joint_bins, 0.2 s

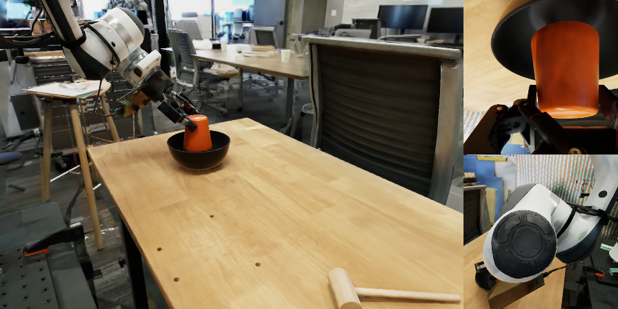R joints 41 32 3 -108 -62 120 130, 547 311 112, 51 -53 -68, 69 72 -5, 63. Camera 184 -417 380, 50 77 -40, 84 -54 0

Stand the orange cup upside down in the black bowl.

128 133 127 130 126 130 131 69
